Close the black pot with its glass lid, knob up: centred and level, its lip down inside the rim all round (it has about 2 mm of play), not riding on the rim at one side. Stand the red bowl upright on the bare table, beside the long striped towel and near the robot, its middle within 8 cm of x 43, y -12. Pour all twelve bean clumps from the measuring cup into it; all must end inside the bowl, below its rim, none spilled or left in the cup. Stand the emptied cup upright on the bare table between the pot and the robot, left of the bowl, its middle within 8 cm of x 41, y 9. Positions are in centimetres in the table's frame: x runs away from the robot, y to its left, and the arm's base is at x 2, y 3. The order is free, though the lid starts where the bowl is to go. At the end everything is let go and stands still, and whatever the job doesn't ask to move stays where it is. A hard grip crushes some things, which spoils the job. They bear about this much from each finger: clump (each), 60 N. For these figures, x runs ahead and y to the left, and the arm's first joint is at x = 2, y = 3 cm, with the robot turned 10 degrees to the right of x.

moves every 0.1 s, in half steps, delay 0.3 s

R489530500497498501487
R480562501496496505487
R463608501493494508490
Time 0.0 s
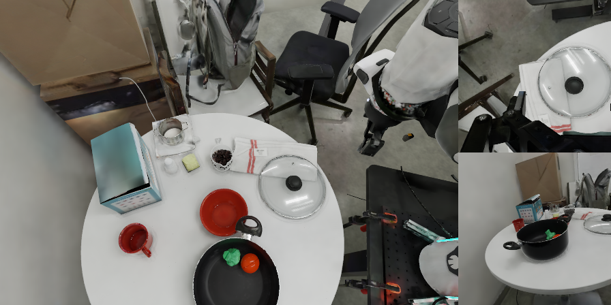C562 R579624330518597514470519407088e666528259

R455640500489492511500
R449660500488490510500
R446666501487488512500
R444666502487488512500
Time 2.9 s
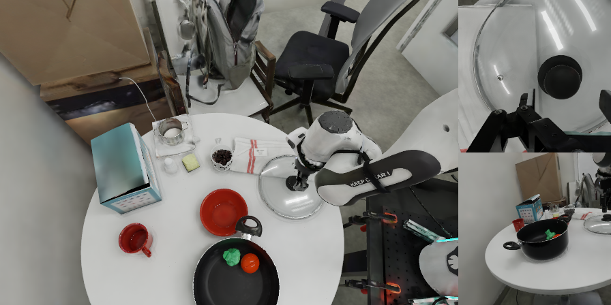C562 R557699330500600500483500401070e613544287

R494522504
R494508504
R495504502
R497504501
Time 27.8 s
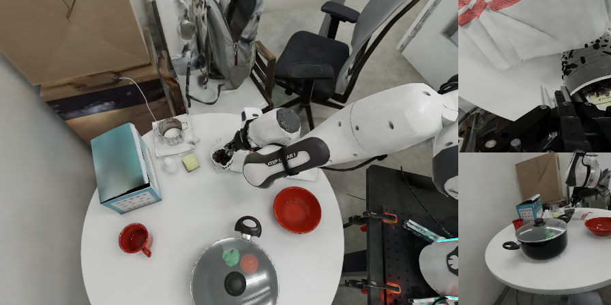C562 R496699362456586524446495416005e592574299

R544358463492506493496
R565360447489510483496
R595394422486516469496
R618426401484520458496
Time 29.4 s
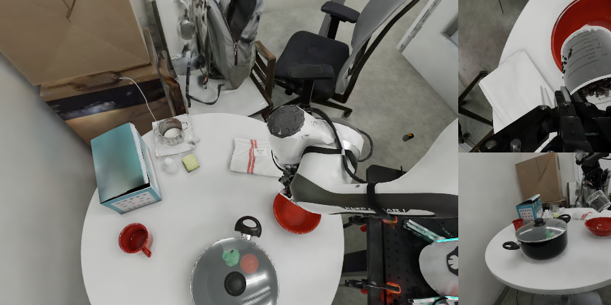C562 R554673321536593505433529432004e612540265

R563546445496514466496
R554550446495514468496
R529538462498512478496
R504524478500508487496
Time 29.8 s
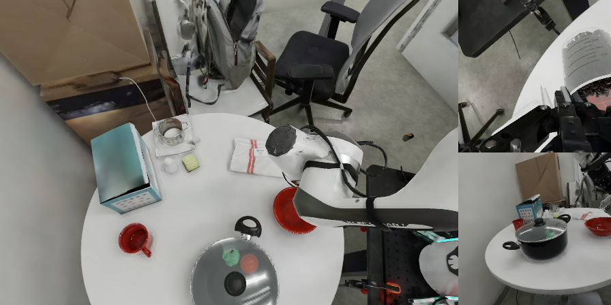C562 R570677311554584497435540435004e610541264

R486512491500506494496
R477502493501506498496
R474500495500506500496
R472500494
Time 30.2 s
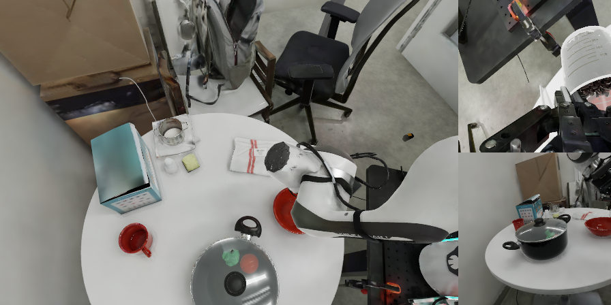C562 R578682306564577494438546436004e606544262

R475500497
R483502500
R492504504
R499504504
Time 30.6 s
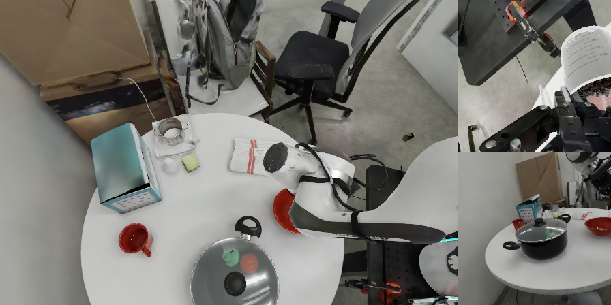C562 R577682305563577493437546437004e605544262

R501504503
hold
hold
hold
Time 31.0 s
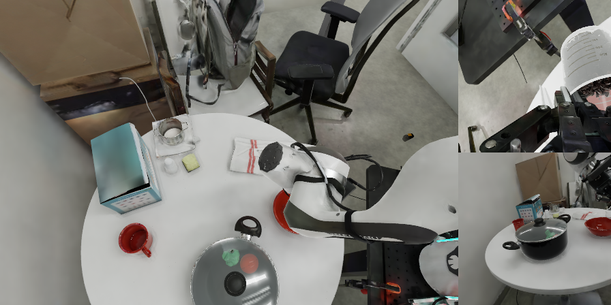C562 R575682305564577493437547438004e604545262

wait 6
R495504502493500489496
R489512507486500475496
R481520512480500463496
R473532522476498455496
R468536529474496450496
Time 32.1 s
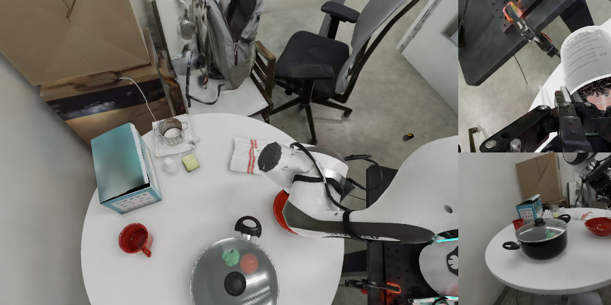C562 R575682305564576492437547438004e603546262

R465536530473496447496
R465532530474496450496
R464528527475496452496
R465524525476498455496
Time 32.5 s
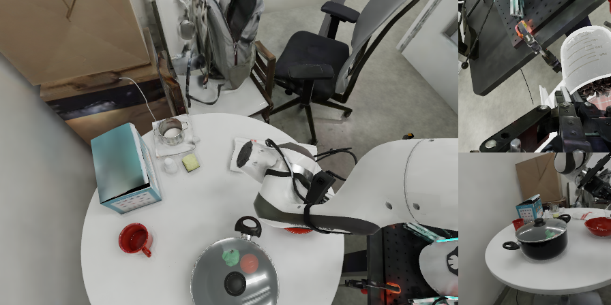C562 R573681305579559483447551433004e591558266

R467520524477498457496
R467520524479496460496
R469520527479496460496
R471522527481494461496
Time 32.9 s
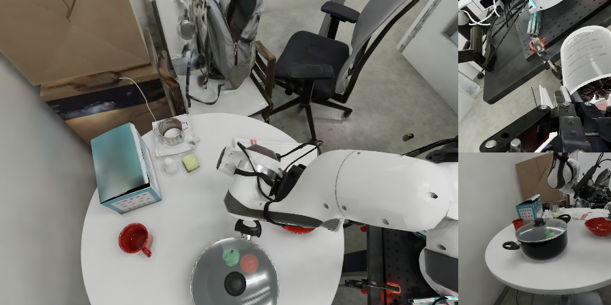C562 R570682307590537477459553426004e580578272

R474524531481494461496
R481526529487494472496
R486530525494492483496
R492528522498492493496
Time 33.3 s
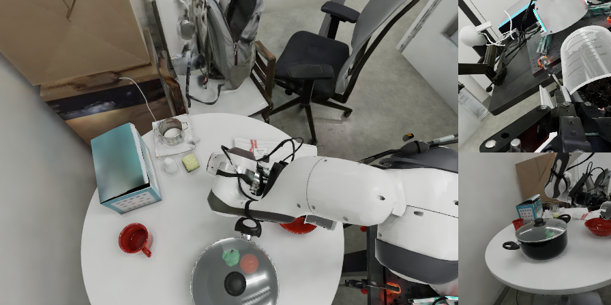C562 R567682307595516473468551420004e576598278

R494518517499492497496
R494512515501492498496
R497510514501494498496
R500512511
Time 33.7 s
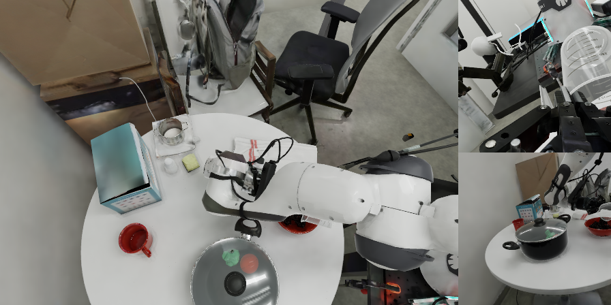C562 R565684309596506472473550418004e576613282

R504512508
R505510504
R504504501
hold
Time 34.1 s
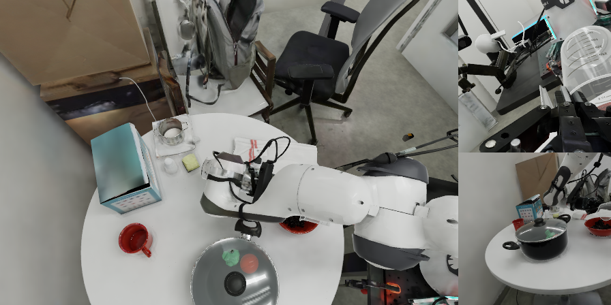C562 R564684310597506475475551417004e577616283

R499494497
R499494497
R499494497
R501496498
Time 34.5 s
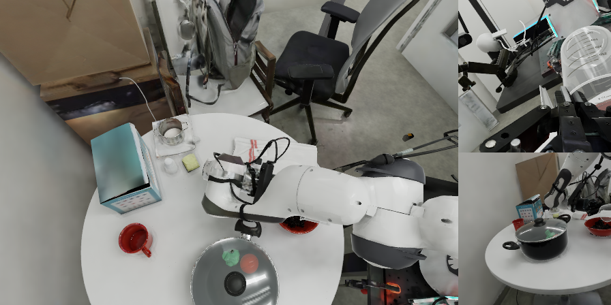C562 R565686311597505475476551417004e577618283

R501496498
R501496498
R501496498
R501496498
R501496498
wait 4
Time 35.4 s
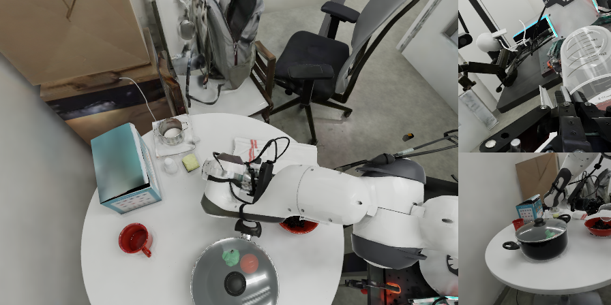C562 R564685311597505475476551417004e577618283

hold
hold
hold
hold
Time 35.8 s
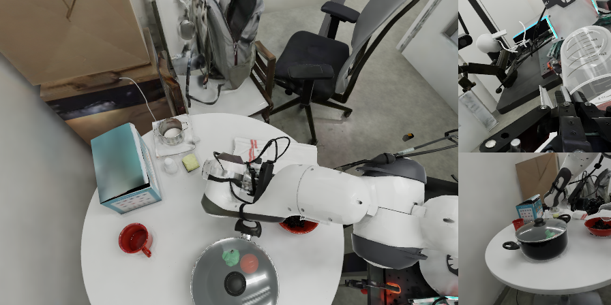C562 R565685311597505475476551417004e577617283

hold
R506496496509500516496
R514488492515500529496
R521476484524500543496
R524464477523502541496
R540450462527508547496
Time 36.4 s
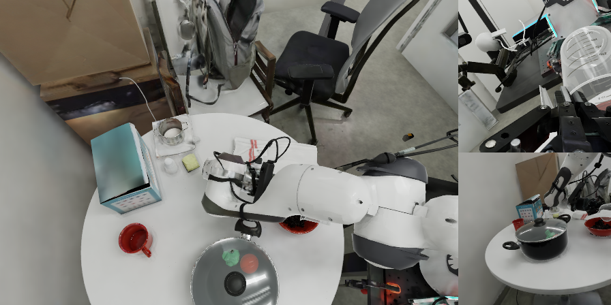C562 R565686311597507475475551417004e577613282

R565458439532514551496
R581470426537520554496
R605476396541528550496
R636490371540536541496
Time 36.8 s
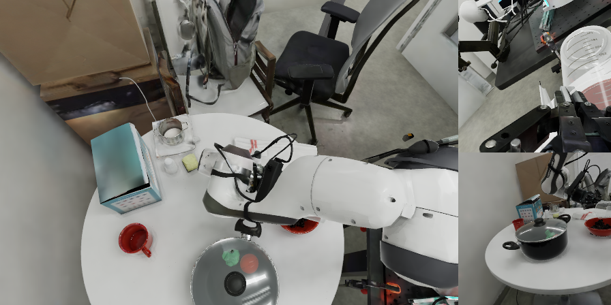C562 R560682313593531482467553422004e576593276

R656514351542542535496
R664530341543546533496
R662536341544546531496
R646532350545544534496
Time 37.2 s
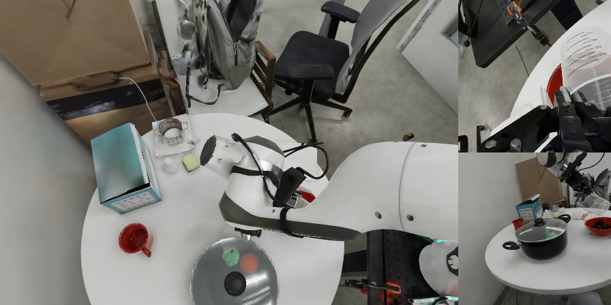C562 R550672305570571493441552439004e592558264

R613524369547540539496
R557506387552538549496
R514498400551536558496
R489500408550536559496
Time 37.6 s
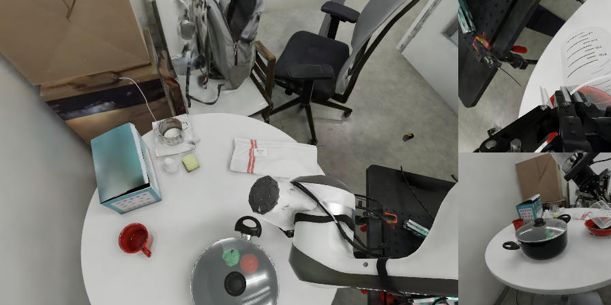C562 R565676283555583500422552464004e613539257

R481516418549536557496
R476532427548536554496
R473548436549536552496
R467560441549536551496
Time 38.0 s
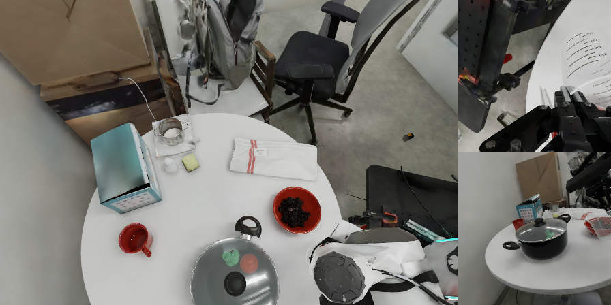C562 R571678266535592518408537489004e630532257

R459574450545534545496
R450588458540530541496
R440590478528522528496
R430588493521516518496
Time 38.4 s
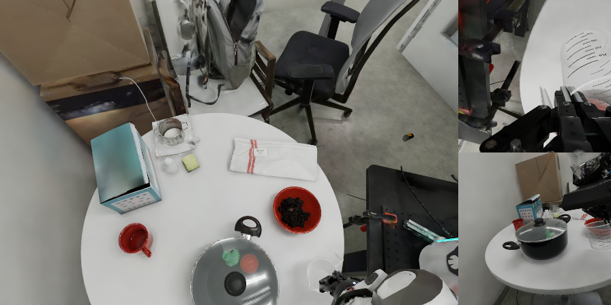C562 R572683256517592535401515506004e632531254

R432564505513512511496
R438540511510508508496e449544442
R445520509506506507496e470528461
R452508508504506508496
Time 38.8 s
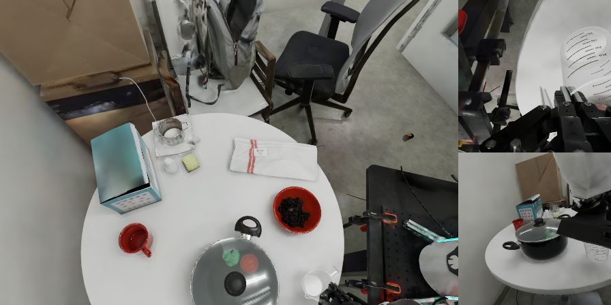C562 R571695249508588547402499518004e622537241

R459506506502506507496
R461506507502506505496
R467506507503506503496
R477504504
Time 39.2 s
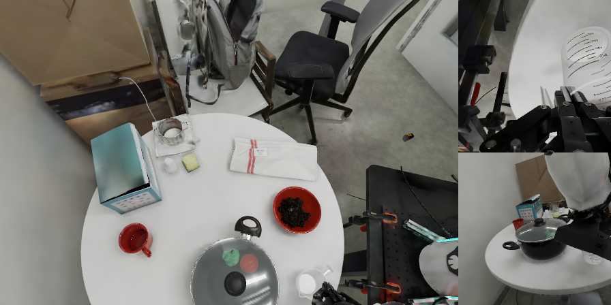C562 R568698249507587549402497518004e618540236

R489504500
hold
R504502501
R506500502
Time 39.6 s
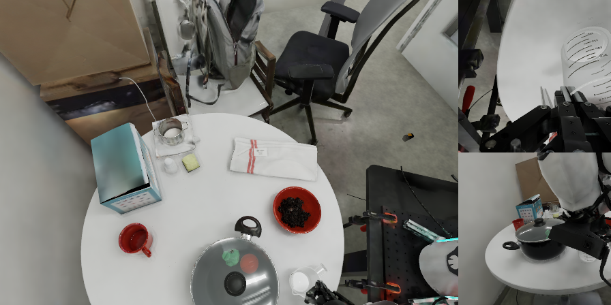C562 R564699250506587550402495521004e616542235

R506500502
R506500502
R506500502
R506500502
R506500502
R506500502
R506500502
R506500502500500500540
R504500501500500500540
R504470495498500499540
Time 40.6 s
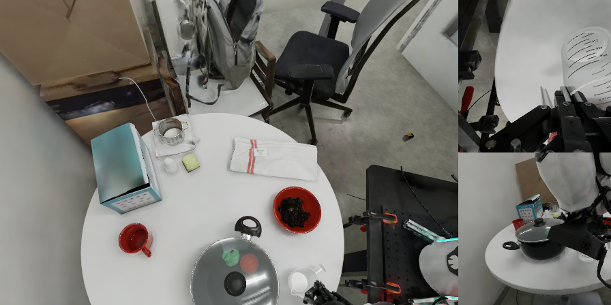C562 R563699250506586550402495521004e616542234

R499436487497500501540
R494394487486500503540e585436581
R493362491474500507540e619418628
R498348499460500509540
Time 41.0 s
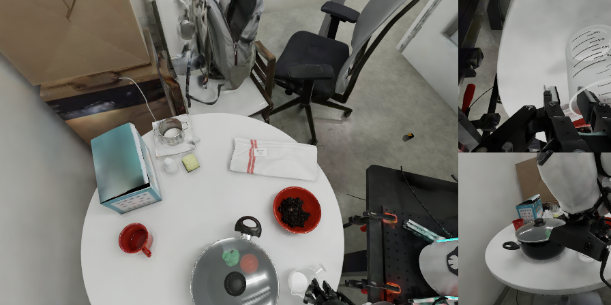C562 R564699251508586551402496521031e617542235

R509348510452500508532
R517386511461502507522
R519424507472502507513
R517460500483502506500
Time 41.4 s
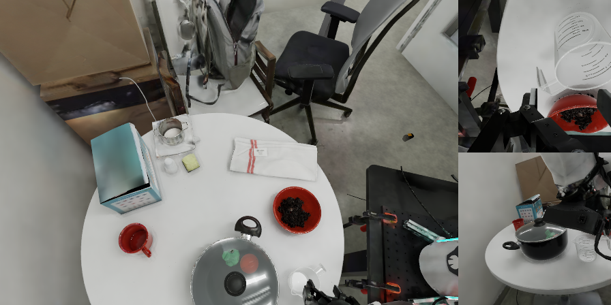C562 R561687250507588547402496521066e624536242

R513482494490500505500
R505490498494500504500
R501490498
R496490499496500505500
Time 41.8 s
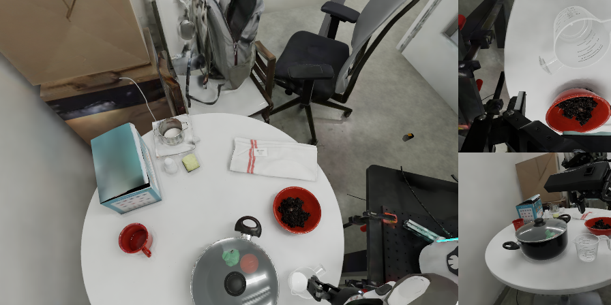C562 R563674251505594533402498522088e638529259

R496490499
R496492500
R497496503
R497500503
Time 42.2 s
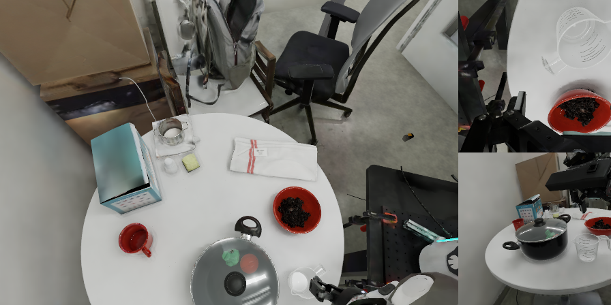C562 R564674251505595532402498522088e639529260

R497502503
R497504503
R497502501
R497502501
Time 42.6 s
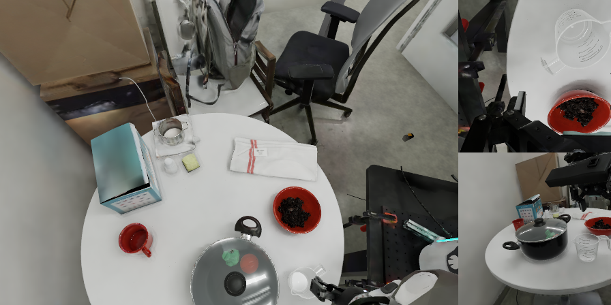C562 R564673251504595531403497522088e641529261

hold
hold
hold
hold
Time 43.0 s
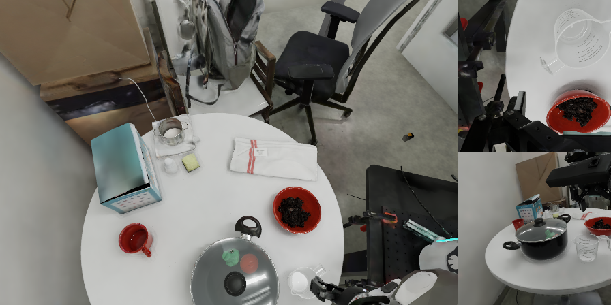C562 R564673251504595531402497521088e641529262

hold
hold
hold
hold
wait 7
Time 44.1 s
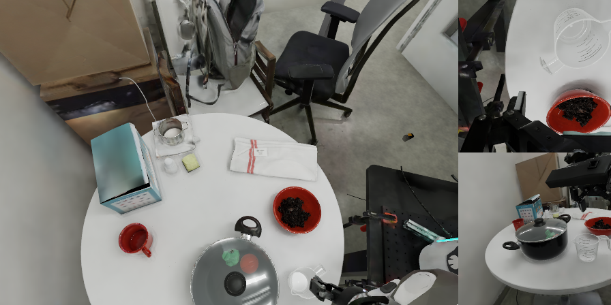C562 R564673251503595531402496522088e640529261

done
